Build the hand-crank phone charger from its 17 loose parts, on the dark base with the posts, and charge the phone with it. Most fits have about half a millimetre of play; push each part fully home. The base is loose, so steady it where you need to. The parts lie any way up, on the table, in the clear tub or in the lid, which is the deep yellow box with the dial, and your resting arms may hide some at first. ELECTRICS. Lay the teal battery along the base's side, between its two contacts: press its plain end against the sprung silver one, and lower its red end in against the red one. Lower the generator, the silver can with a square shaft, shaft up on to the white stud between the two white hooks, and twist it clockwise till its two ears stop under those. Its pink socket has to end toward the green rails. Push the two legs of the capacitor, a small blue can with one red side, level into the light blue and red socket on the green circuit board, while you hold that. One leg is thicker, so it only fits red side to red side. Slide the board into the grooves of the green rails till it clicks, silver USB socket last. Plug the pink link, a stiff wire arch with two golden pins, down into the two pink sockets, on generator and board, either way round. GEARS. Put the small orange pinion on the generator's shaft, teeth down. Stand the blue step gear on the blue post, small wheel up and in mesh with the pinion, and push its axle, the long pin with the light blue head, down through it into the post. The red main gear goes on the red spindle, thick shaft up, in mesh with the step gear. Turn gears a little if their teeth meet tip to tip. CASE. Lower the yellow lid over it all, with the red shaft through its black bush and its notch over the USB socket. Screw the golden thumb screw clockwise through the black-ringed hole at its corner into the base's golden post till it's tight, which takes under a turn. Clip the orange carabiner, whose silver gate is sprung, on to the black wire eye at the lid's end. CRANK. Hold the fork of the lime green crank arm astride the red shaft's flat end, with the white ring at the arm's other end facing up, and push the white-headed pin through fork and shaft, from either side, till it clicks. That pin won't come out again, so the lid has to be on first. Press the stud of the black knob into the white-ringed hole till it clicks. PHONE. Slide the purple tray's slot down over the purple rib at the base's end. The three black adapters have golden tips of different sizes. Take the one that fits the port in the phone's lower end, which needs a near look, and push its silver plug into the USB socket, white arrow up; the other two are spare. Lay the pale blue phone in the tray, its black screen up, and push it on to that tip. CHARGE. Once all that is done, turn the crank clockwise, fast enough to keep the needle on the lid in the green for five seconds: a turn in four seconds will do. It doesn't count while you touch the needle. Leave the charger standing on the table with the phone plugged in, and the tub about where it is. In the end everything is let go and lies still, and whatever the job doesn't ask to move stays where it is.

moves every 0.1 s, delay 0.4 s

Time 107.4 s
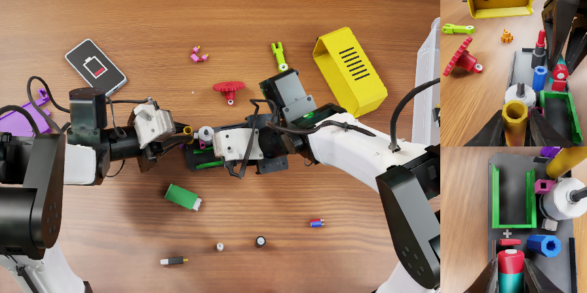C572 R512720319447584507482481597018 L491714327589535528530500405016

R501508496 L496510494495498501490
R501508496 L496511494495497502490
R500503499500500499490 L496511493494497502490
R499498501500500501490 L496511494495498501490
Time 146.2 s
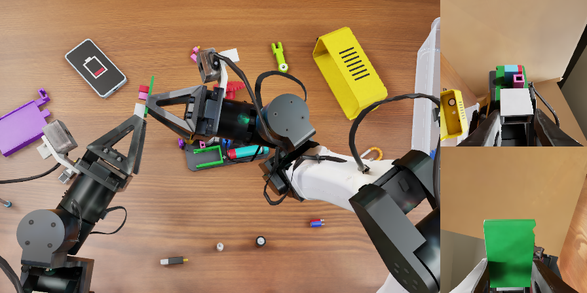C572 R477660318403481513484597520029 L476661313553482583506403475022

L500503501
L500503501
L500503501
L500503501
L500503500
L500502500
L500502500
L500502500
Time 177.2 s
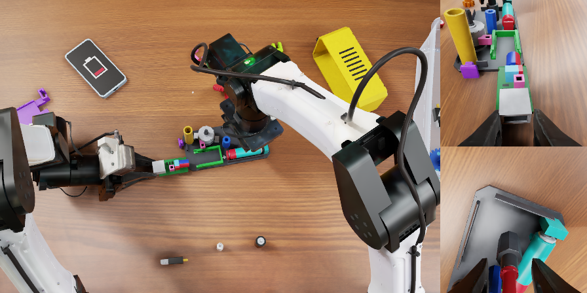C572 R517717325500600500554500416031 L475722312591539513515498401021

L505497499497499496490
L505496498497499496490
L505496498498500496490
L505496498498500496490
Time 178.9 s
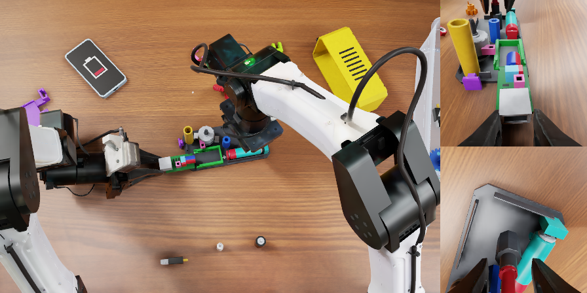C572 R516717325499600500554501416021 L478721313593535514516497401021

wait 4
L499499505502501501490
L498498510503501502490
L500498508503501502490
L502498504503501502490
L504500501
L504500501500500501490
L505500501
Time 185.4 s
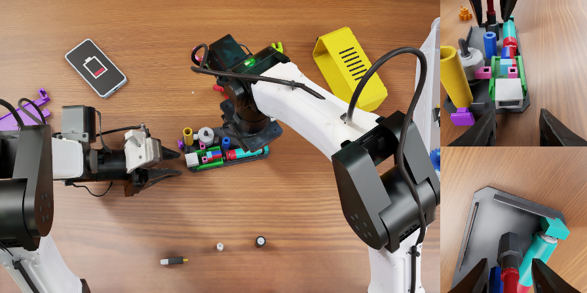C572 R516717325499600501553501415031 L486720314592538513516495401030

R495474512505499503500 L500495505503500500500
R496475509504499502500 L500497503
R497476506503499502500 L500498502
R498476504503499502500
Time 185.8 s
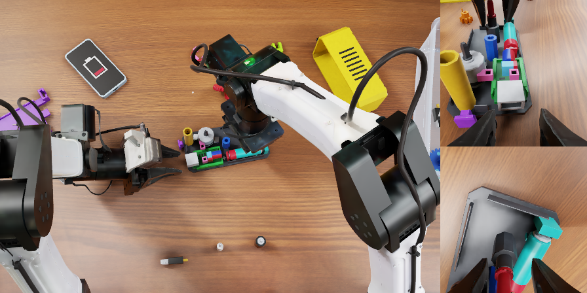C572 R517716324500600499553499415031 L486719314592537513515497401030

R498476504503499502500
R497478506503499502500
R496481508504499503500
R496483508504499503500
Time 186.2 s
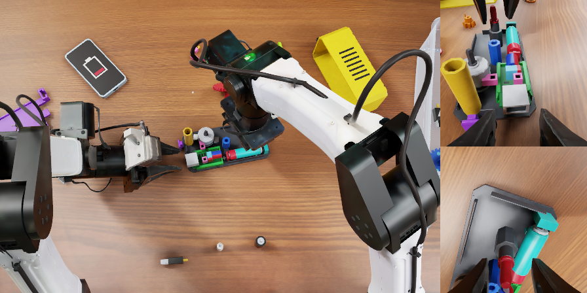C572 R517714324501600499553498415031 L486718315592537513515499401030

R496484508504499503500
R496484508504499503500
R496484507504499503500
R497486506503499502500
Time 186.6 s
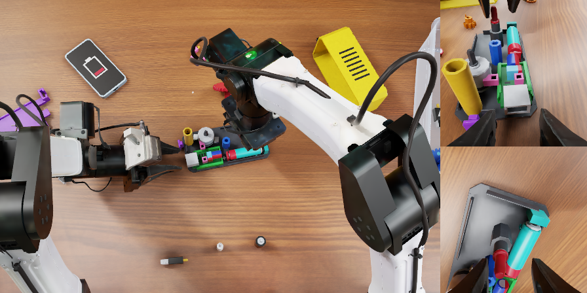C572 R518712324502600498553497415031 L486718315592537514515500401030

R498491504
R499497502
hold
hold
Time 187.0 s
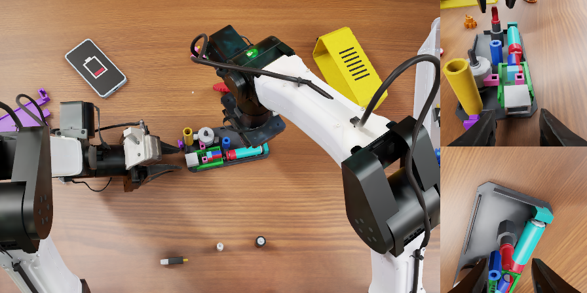C572 R517710325500600500553500415031 L486718315592537514515499401030

hold
R506501497502495499500 L500485500
R512501493503491499500 L500470500
R518502488504487497500 L499459502
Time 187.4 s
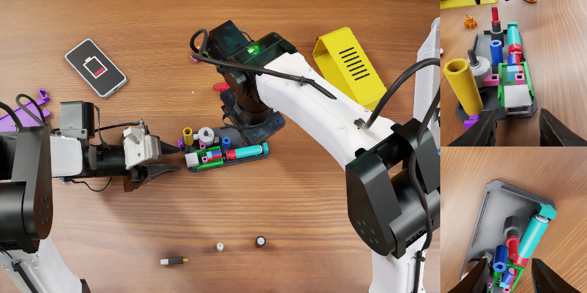C572 R516708326499600501553502415031 L486718315592537514515499401030

R515504489503490497500 L499470504
R518504489504486496500 L501477515498500504500
R521503489506483496500 L504481522492499509500
R525501487507480495500 L503488536489497514504
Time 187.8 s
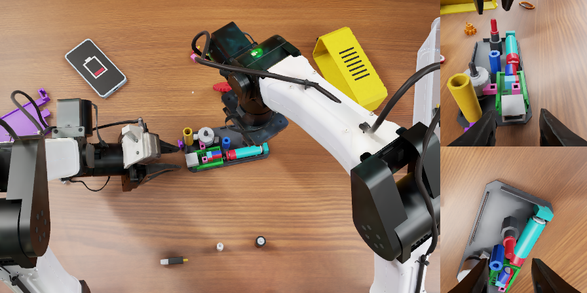C572 R518707325499600504558504418031 L486712315592537513515498401030

R526498488508479495500 L503499541487495517500
R522502491506483495500 L501509531488495514500
R522504491505483495500 L500518529485493515500
R523505490506482495500 L501519532484492517500
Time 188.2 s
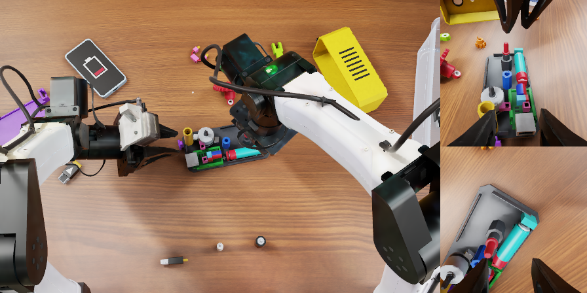C572 R522705322499599511569509428031 L486702320590541513516496401031

R521505490504485495500 L502515528487493514500
R521503490505484495500 L501515531488492516506
R522503490507482496500 L501517533486490518506
R520506490504486496500 L501516527489492515500
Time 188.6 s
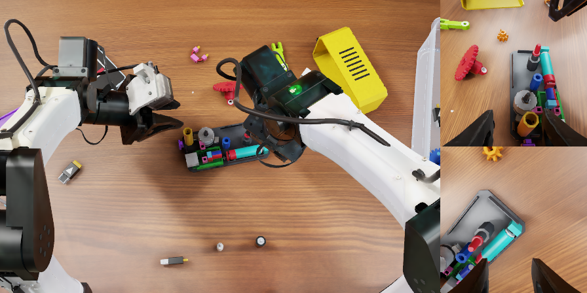C572 R527703320497598520581514443031 L487701332583555512521490403033

R520504489504484495500 L501516527489490516500
R520505489505481496500 L500516530488488519500
R524505486507478495500 L502515537489486522506
R523502486508476496500 L502515537490485523506
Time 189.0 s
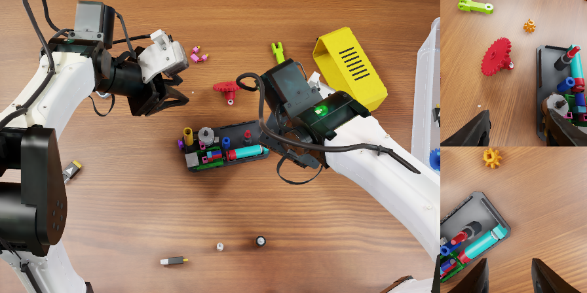C572 R533701318495596528589517459031 L488701343573568512530485406039

R522503485507475495500 L500515535491483524505
R520505484506474496500 L498516534493482524500
R518506484506473496500 L497515531495481524505
R517506484506472496500 L496514528496480524500
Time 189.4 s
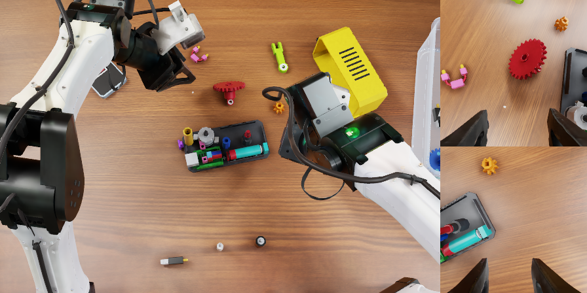C572 R539698316492592537596518477031 L490701354559580513542484411043

R515505484506472497500 L495530520496483521500
R513506485506472497500 L494545514497486517500
R506508487503478499500 L493546505496490513500
R505508487503477499500 L495540506497493509500
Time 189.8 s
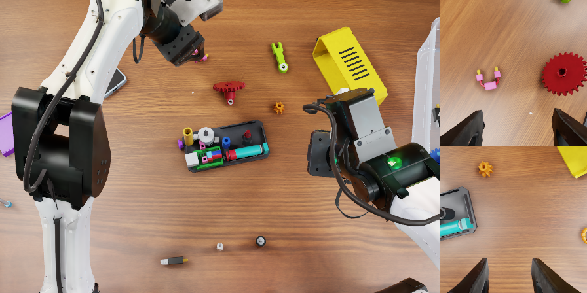C572 R548695313487588545599515500031 L492700364538591517558491419049

R507508485504476499500 L497535507498496505500
R510506484505474499500 L499531504498498504500
R507506483505473500500 L498528499496499504500
R501508486504476501500 L497524496495499504500
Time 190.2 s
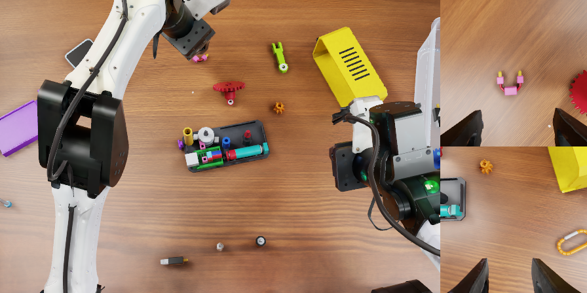C572 R555693311481584550597510521031 L492706370523595521569499427050

R497507488503479501500 L498524495495499504500
R495506490502482502500 L498523496495499504500
R496505492502485502500 L498522496496500504500
R497503494502487503500 L499518496496500503500
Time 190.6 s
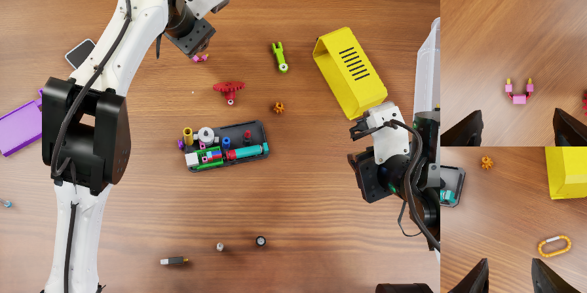C572 R561691308474581553592504539031 L492708373522595524570502429050

R497502495502488503500 L500509497
R498500496503489503500 L500503498
R496499498503490504500
R494499499502492504500
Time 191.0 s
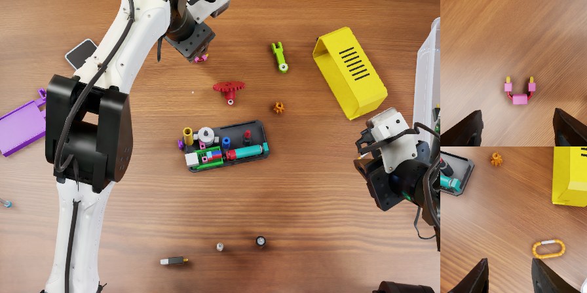C572 R563690307469579552586500552031 L491712372520596522571501429050

R493500499501494504500
R493501500500496504500
R494501500499498505500
R494501500499498505500
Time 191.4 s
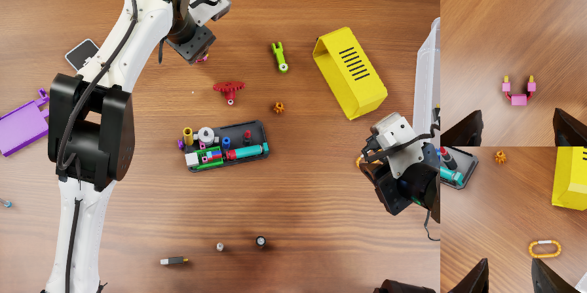C572 R565690306465578552581497558031 L491714372519596520571501429050

R495501500499499504500
R497502500499499503500
R498502500
hold
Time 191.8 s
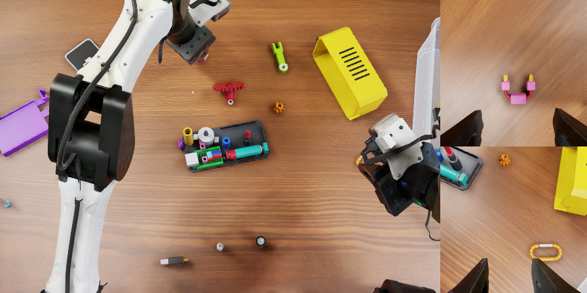C572 R564689305463577552579497561031 L491714371519596520571501429050

hold
hold
hold
hold
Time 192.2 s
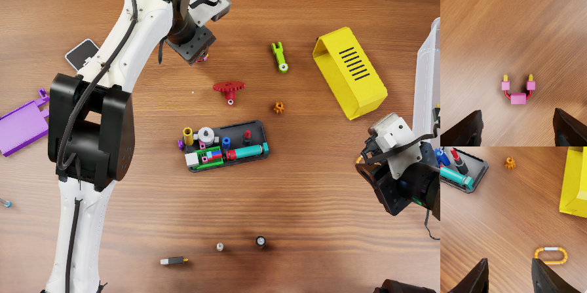C572 R563689305460576551579500562031 L491714371519596520571501429050

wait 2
L505507504501500502500
L508512507501501504500
L509513508501501505500
L505513506500500504500
L501510505
L498508504
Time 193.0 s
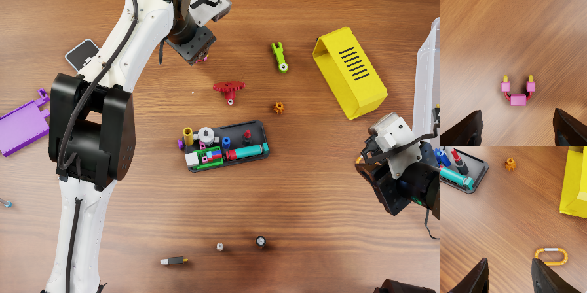C572 R563689306460576551579500562031 L492715372518596520570501429050

L498507503
L499508503
L498512500499500501500
L498514498
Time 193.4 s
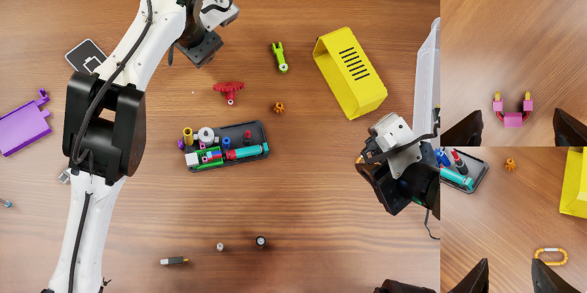C572 R563689306460576551579500562031 L494720372515597518570503428050

L498514499
L499508500
L499505500
L499504501
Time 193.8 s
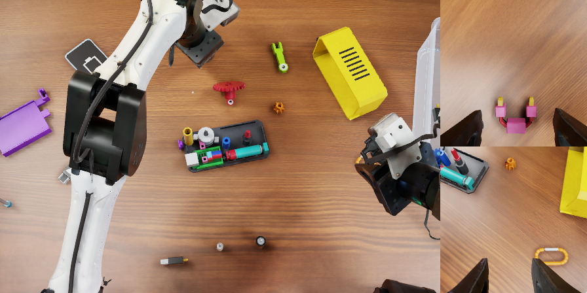C572 R563690306460576551579500562031 L494721373515597519570503428050

L499504501
L499504501
L499504500
L498504499
L498504498
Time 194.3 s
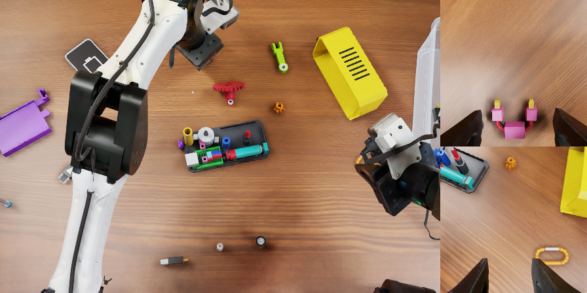C572 R563690305460576551579500562031 L494723373515597518570503428050

L499502499
hold
hold
hold
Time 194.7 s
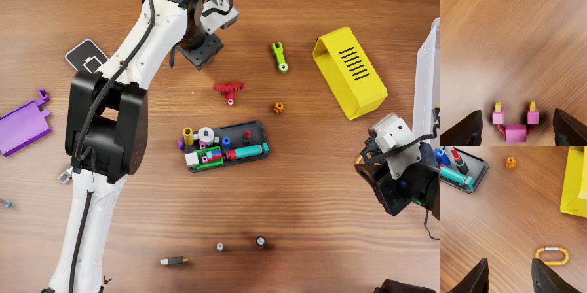C572 R563690305460576551579500562031 L494724373515597519570503428050

L500499500500500500460
L500499500500500500460
L500499500500500500469
L500499500500500500469
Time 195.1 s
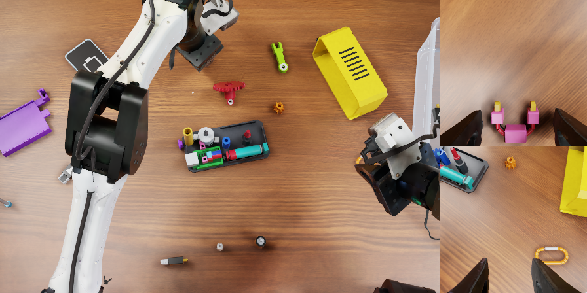C572 R563690305460576551579500562031 L494724373514597519570503428050

L500500500500500500468
hold
hold
hold
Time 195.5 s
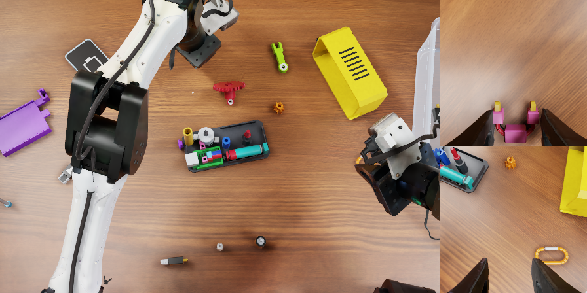C572 R563690305460576551579500562031 L494724373514597519570503428032

hold
R495496510496506501500 L501484499499498498490
R489493519491511502500 L501469498498496497490
R492491519492511502500 L502469501500496496490
R492485525494517501500 L504474502498491492490
R487483528495520501500 L503481494491486490490
R480483532494524503500 L507478492489482488490
R478483533494528504500 L509481492489480487490
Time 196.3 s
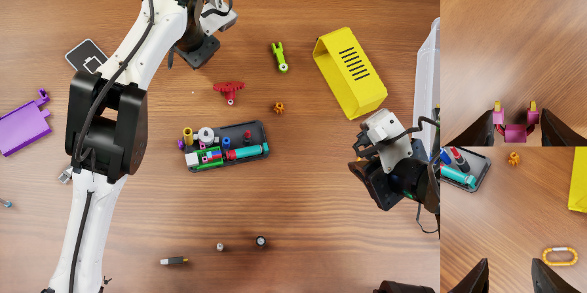C572 R560692307461580546581506559031 L493722371513598515571501429032

R475483533495530504495 L508485490487479486490
R473482533497531505495 L508484489487479486490
R483484526500526504500 L507487494491484489490
R481483523502525505500 L507483494491485489490
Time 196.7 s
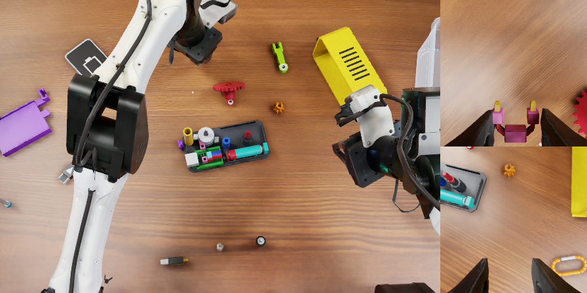C572 R553690314467583544588511546031 L495716367517598508578491438032

R475482523503525505500 L508479493491484489490
R475482522503521505500 L507480496493486489490
R474482521504522506500 L506484492491485490490
R470481520505523507500 L505484488489484490490
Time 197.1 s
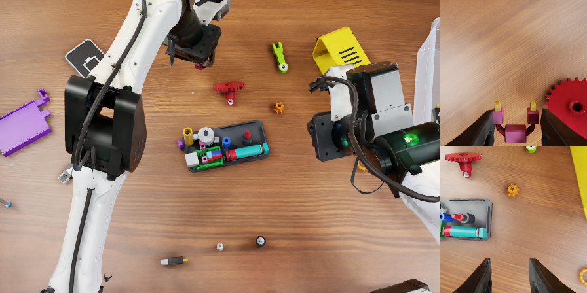C572 R544689321474585546596516523027 L496714363525597499586477454032

R471481519506520507500 L504485487489486491490
R470482517506521508500 L504481486488485490490
R467481515507522509500 L505475488490484489490
R467481514507519509500 L505474489491485490490
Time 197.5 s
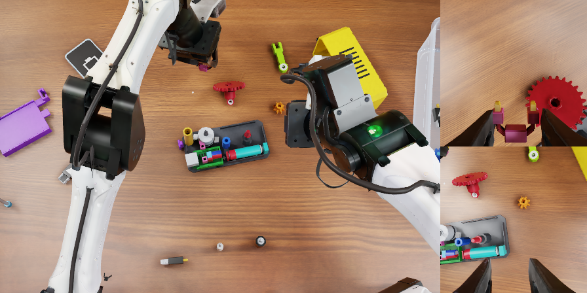C572 R534688325480585549598520506027 L498712361532595494589468467032

R466481512507520511495 L506468490492485489490
R464481511508520512495 L507464491493484488490
R466482509508518511500 L507464492494485489490
R480492514506515508500 L507464492492483488490
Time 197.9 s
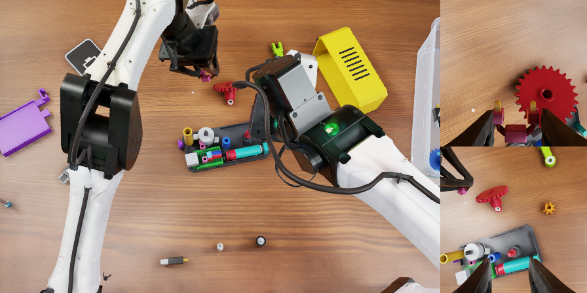C572 R522686327483582555596526491027 L499714356538591485590460485032

R492501521505513505500 L508465490491482487490
R498500518504509503500 L508464488489480487490
R500496512503505501500 L509462487488479486490
R500490509504503501500 L509461488488479486490
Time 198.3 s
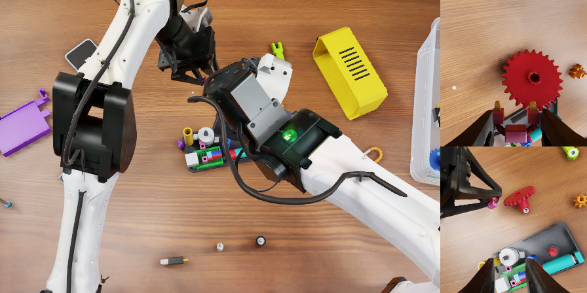C572 R511686328484578560591535478022 L500711351546587481589454502032

R500490508504503501500 L509462487487478486490
R500490508504503501500 L509463487487478486490
R500490507503502500500 L509463486486478485490
R500491506503502500500 L507466491490484488490
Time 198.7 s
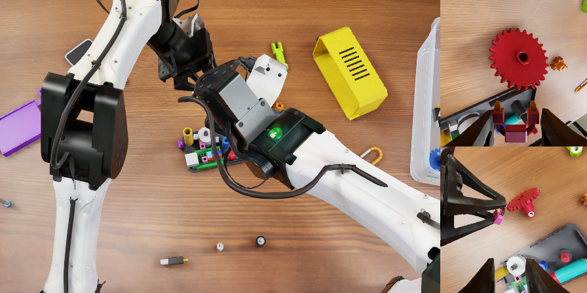C572 R509688330486577562589538473022 L502707346556580479582448524032

R499492505 L506467492490486489490
R500496503 L505469493492487489490
R499498501 L504470492492487490490
L503471494494489491490
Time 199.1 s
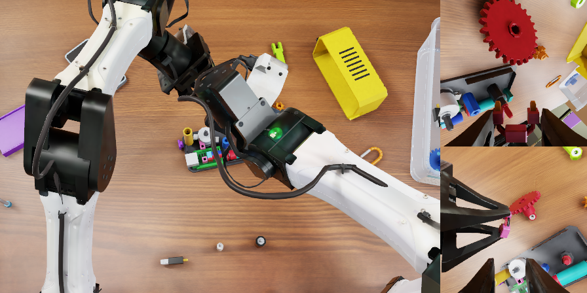C572 R509687331486576563588539472022 L504703342567572481570446546032

L504471496495490492490
L504472496495490492490
L505472496495490491490
L505472495495490491490
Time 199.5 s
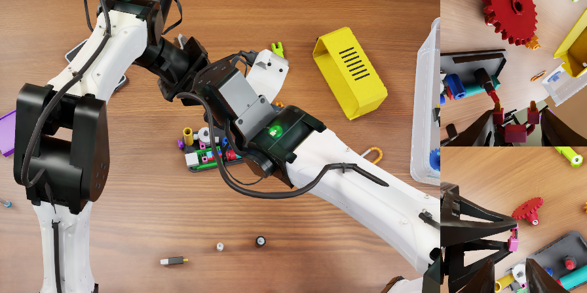C572 R509686332487575565587540472022 L506700339573566483561447559032

L504473495496492492490
L503475496497495494490
L502477498499497494490
L501479499501498495490
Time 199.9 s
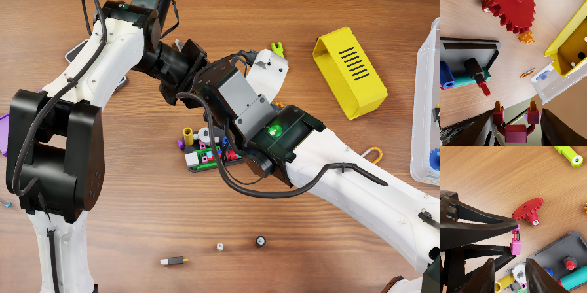C572 R509686332487575565587540472022 L507698338577562486553449567032

L501479499502498495490
L501480499502499495490
L501482501502499496490
L500489501
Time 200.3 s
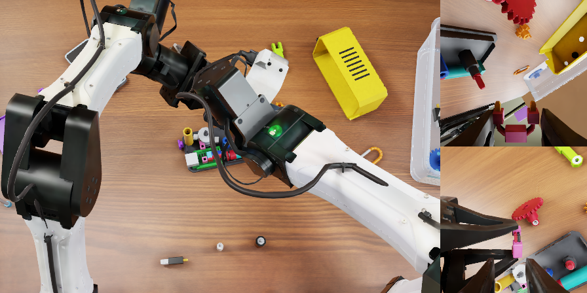C572 R509686332487575565587539472022 L507697337579560487549451572032

L499495501
L499498501
hold
hold
